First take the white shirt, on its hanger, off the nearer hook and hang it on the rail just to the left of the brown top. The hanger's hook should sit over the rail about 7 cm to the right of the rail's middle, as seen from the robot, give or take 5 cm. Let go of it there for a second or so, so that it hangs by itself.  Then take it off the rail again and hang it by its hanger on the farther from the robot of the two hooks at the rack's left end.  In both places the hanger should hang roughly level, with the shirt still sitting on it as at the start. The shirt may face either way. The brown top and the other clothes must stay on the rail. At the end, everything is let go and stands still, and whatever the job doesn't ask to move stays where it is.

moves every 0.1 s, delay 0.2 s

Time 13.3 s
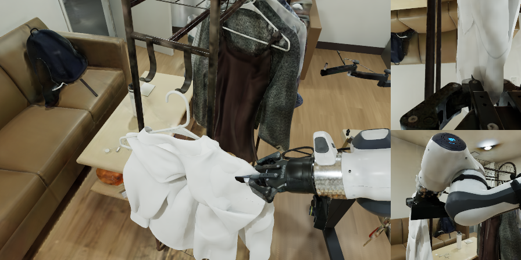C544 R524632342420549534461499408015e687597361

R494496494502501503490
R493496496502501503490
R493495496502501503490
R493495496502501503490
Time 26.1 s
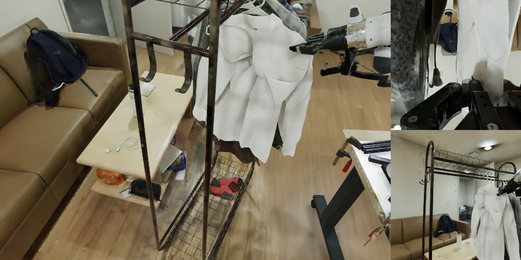C544 R582612464425546548446500416015e736569405

hold
hold
hold
hold
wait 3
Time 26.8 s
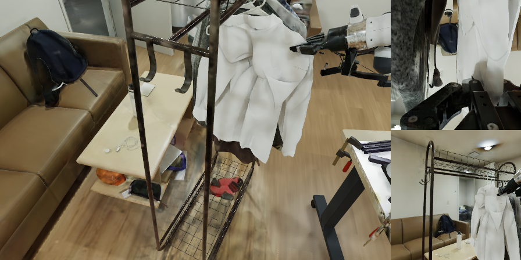C544 R582612464425546548446500416015e737569405

hold
R491490504
R483479508501499501490
R474477513
R467480516
R462492517
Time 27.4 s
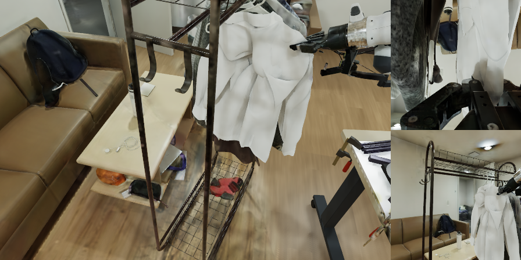C544 R581609465424545548446499416015e736569405

R460501516
R464510514
R468515512
R476518509
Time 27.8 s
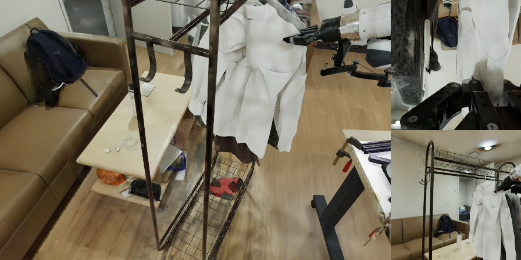C544 R575606469424544548446499416015e730568408

R482518506
R486513504
R488510503
R490511502
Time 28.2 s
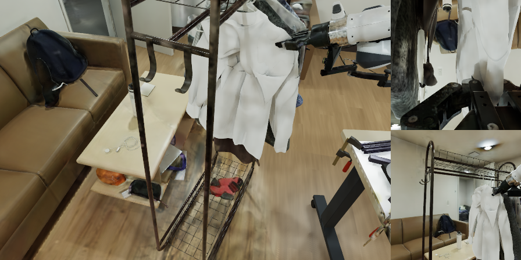C544 R571611471424545548447500415015e724567410

R491513501
R492515501
R493517501
R493520500
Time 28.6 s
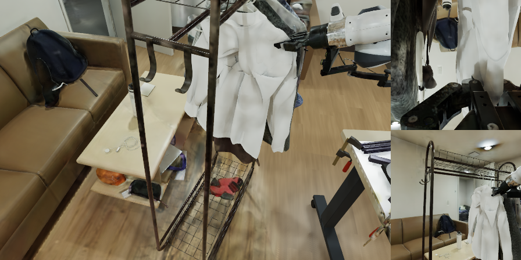C544 R570612471424544548447500415015e722567410

R494520500
R494520499
R494519499498500498490
R495519499498500498490
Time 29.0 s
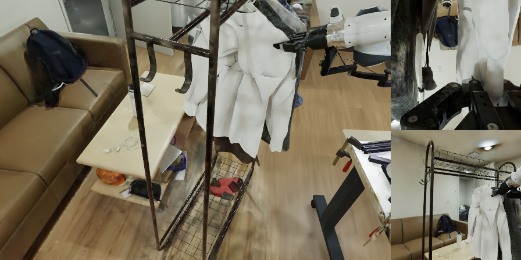C544 R569613471423542548447500415015e721567410

R495518499498500497490
R495518499498500497490
R495518499498500497490
R496518499498500497490
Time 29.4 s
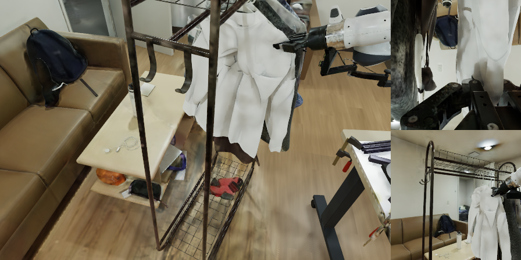C544 R569613471423542548447500415015e721567410

R496517499498500497490
R497517498498500497490
R497516498498500497490
R497516498498500497490
R496502498497500496490
R496500499497500496490
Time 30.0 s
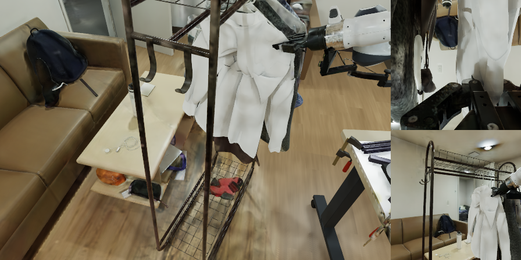C544 R569613472423542548447500415015e721567411

R497484500497499494490
R498485502499500495490
R498488503500500496490
R499497502501500497490
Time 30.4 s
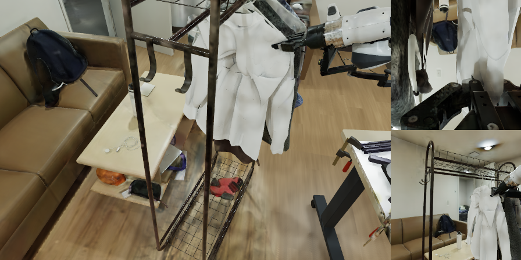C544 R568612471424546546447497415015e721567412

R500503503502501497490
R500507503502501497490
R501510503502501497490
R501510503
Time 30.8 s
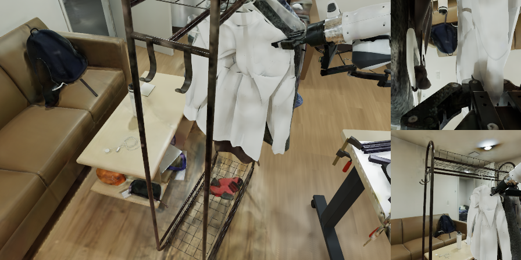C544 R567612471424547545448497415015e722567412

R500506503
R500505502
R499505502
R499506501
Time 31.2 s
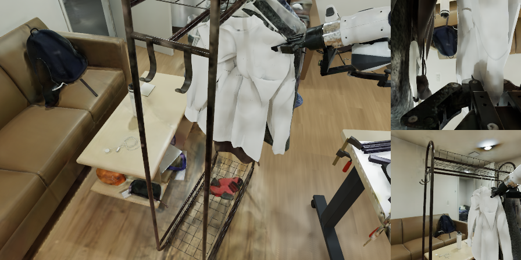C544 R568616471425548546448499415015e721567412

R499504501
R499503501
R498503501
R498503501
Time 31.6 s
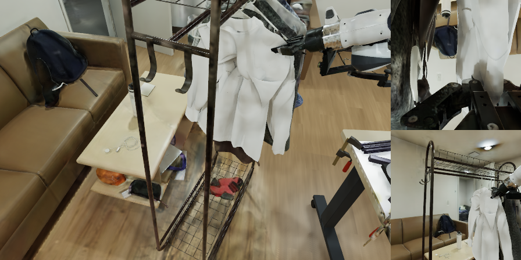C544 R568617471426548546447500415015e721567412

R498503501
R498503501
R499503500
R499502501
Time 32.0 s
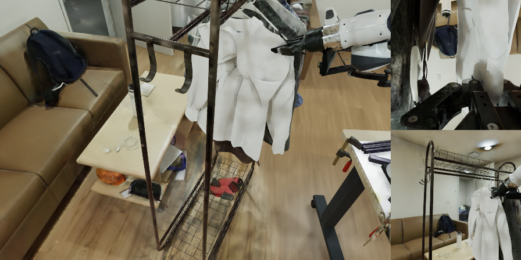C544 R568617471426548547447500415015e720567412

R500502501
R500502501
R500502501
R500502501500500500540
R500502501500500500540
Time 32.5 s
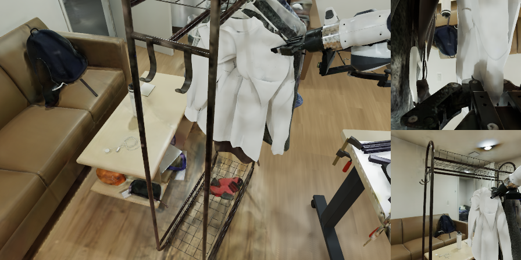C544 R568617471425548547447500415015e720567412

R500502500500500500540
R500499499500499500531
R500496498500499500522
R500495498500499500513
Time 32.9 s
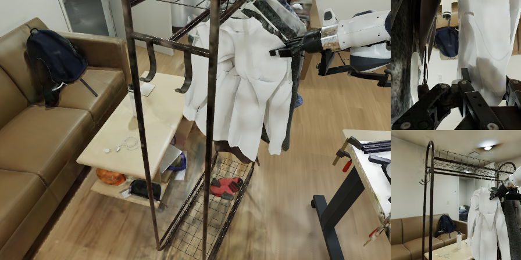C544 R568619472426549547446499416040e720567413

R500495499
R501496499
R501496499
R501497499
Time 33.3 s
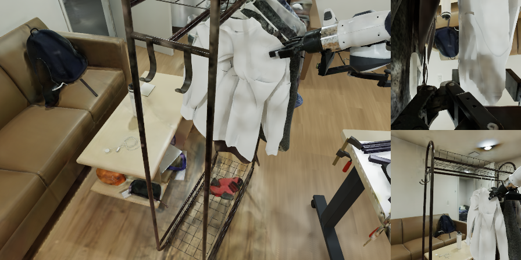C544 R568618471426549546447499415058e719567413

R501498500
hold
hold
hold
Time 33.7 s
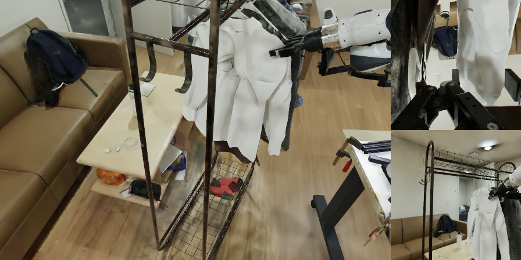C544 R568617471425548546447499415058e720567413

R508497495500501500516
R513494492500501500516
R516493491500501500512
R518493491
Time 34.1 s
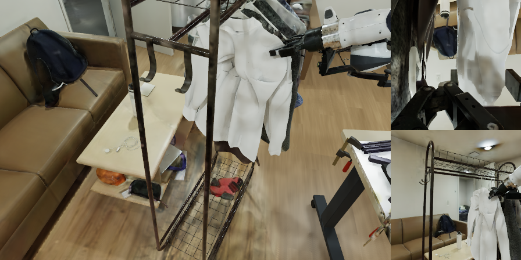C544 R568617471425548545448499415066e721567413

R519495493
R517497495
R516498496
R514499496
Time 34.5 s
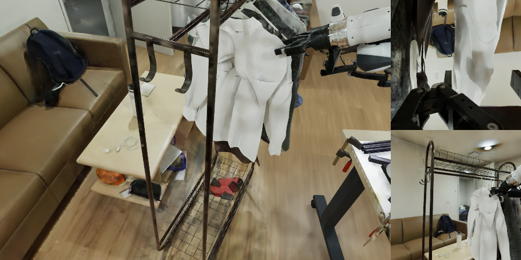C544 R571614468424547545448498414073e725567411

R513499496
R513499497
R511500498
R509501500
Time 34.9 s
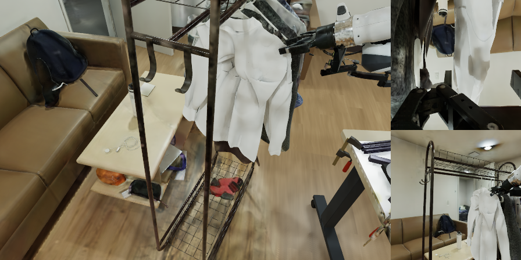C544 R574612466424547545448498414073e729567410

R507502501
R506503501
R505503501
R504503501
